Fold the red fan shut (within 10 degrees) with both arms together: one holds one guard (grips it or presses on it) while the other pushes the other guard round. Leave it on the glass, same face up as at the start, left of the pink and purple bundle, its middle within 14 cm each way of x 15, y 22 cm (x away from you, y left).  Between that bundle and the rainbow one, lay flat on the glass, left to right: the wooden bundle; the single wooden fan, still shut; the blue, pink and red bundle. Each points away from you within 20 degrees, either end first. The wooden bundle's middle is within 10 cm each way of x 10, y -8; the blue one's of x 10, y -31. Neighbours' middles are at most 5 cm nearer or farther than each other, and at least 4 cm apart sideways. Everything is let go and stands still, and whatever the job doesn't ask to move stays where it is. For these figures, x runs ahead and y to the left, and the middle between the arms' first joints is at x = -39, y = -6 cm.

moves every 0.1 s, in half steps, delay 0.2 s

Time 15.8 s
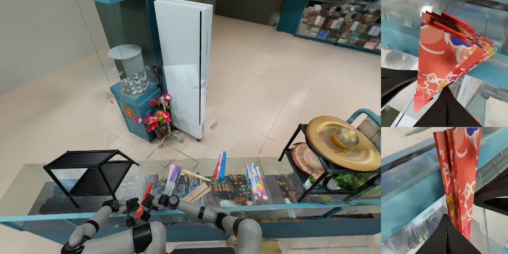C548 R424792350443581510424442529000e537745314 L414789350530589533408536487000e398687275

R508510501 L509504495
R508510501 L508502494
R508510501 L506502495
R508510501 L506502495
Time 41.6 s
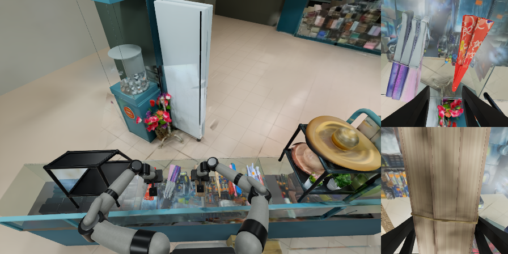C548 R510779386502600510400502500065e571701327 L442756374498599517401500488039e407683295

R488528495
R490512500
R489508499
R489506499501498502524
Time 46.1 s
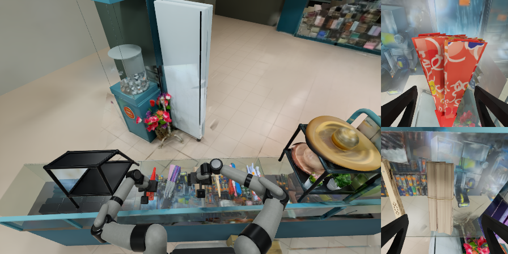C548 R508756368500600509400500497088e582687320 L428789374500599513400500503069e407707298

L502512499
L501512502
L503510503
L501510502
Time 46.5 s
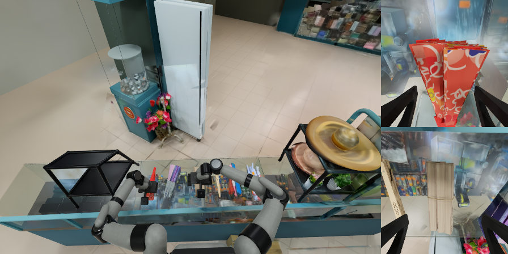C548 R508756368500600509400500497088e582687320 L428791374500599513400500503069e407708298

L501512502
L501512502
L501512502
L500500500
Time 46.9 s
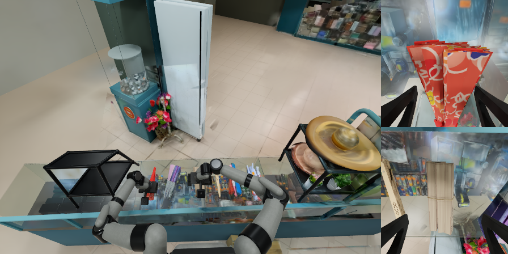C548 R508756368500600509400500497088e582687320 L428792374500599513400500503069e407708299

hold
hold
hold
L500500500
L500498500
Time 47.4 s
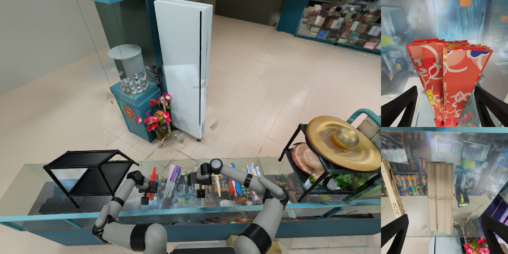C548 R508756368500600509400500497088e582687320 L428792374501599513400500503069e407709299

L500498500500500500495
L498500501501500502495
L497500500501500502491
L496500501500500503491
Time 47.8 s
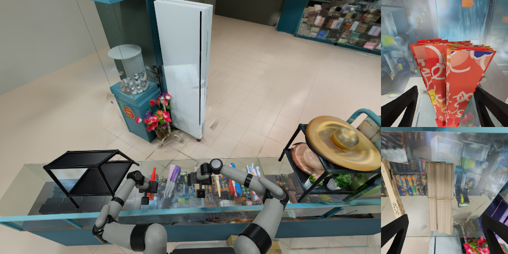C548 R508756368500600509400500497088e582687320 L428792374501599513400501503066e407709299

L497500500500500503491
L500500500500502500491
L500500500500502500491
L500500500500500500491
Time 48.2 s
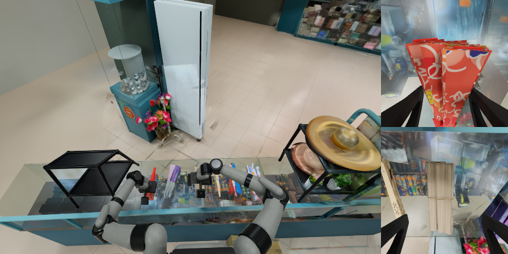C548 R508756368500600509400500497088e582687320 L427792375500599513400500503052e407708298

L502500499500500500491
L502500499500500500491
L502500499499500498491
L502500499499500498491
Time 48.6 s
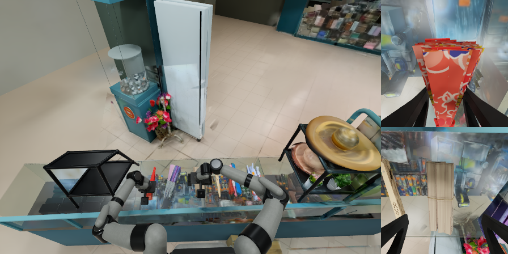C548 R508756368500600509400500497088e582687320 L427792375500599513400500503038e407708298

L500500500500500500495
L502500499500500500495
L500500500500500500512
L500500500500500500512
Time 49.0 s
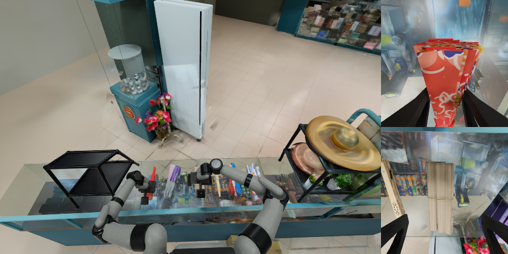C548 R508756368500600509400500497088e582687320 L427792375500599513400500503037e407708298

L500500500500500500509
hold
hold
hold
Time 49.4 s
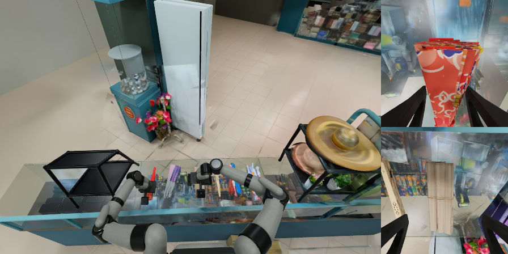C548 R508756368500600509400500497088e582687320 L427792375500599513400500503047e407708298

hold
L500474500
L500446500
L497416503
L496404501
L501390494
L505380491
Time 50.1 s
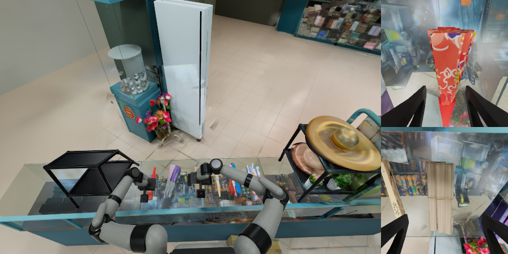C548 R508756368500600509400500497088e582687320 L429781374502599513400502502047e406701298

L503394495
L502418499
L499462496e498484494
L496490495e497502497
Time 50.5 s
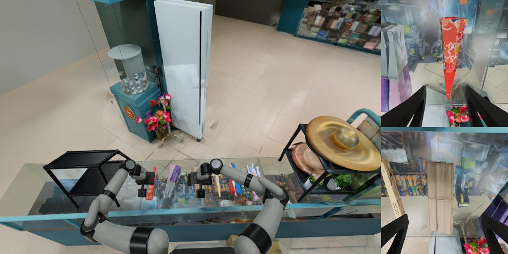C548 R508756368500600509400500497088e582687320 L431759374502599514400501503047e405689296

L496504495
L498506494
L497502497
hold
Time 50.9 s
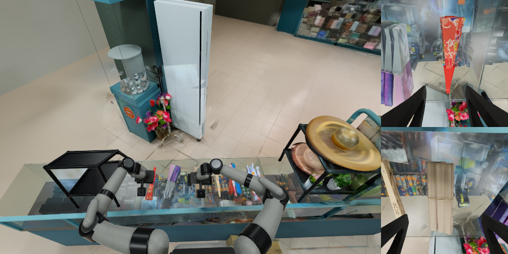C548 R508756368500600509400500497088e582687320 L431756373501599514400500503047e405687295

hold
hold
hold
hold
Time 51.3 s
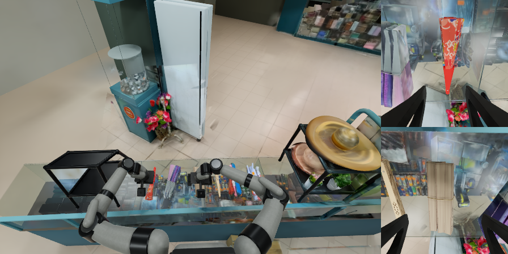C548 R508756368500600509400500497088e582687320 L430756373500599513400500503047e405687295

hold
hold
hold
hold
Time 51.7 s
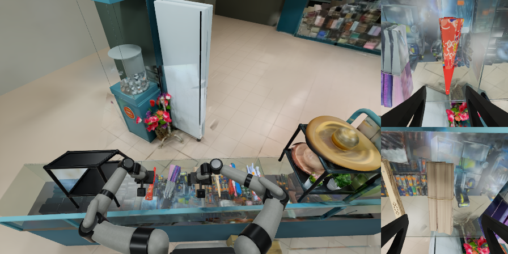C548 R508756368500600509400500497088e582687320 L430756373500599513400500503047e405687295

hold
hold
hold
hold
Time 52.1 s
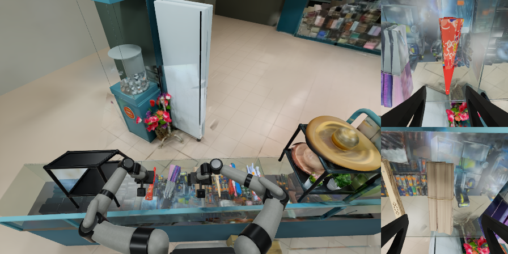C548 R508756368500600509400500497088e582687320 L430756373500599513400500503047e405687295

hold
hold
hold
hold
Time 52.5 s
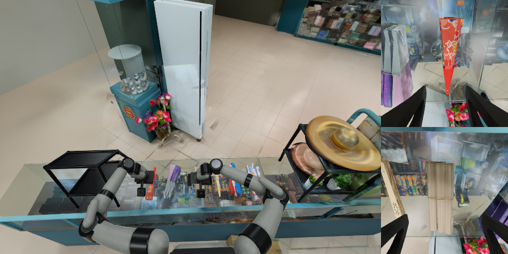C548 R508756368500600509400500497088e582687320 L430756373500599513400500503047e405687295

done
